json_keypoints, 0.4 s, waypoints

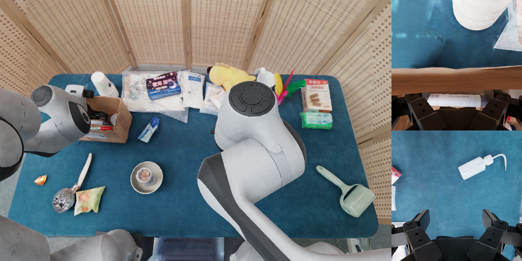R 315 -105 254, 1 -1 -100, -100 2 -1, 76. L 507 429 21, 24 1 -97, -3 -100 -1, 79. Camera 148 -27 861, 36 2 -93, 5 -100 0
{"right": {"points": [314.4, -104.3, 373.7, 363.3, -106.2, 254.0, 267.0, -104.6, 253.4]}, "left": {"points": [478.7, 428.8, 137.8, 506.0, 380.2, 20.6, 508.6, 478.7, 21.8]}}

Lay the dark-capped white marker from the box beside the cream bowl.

{"right": {"points": [320.1, -203.6, 404.4, 368.0, -204.7, 284.3, 271.7, -204.6, 284.5]}, "left": {"points": [472.6, 421.5, 132.0, 512.9, 379.8, 16.0, 493.6, 476.2, 16.3]}}
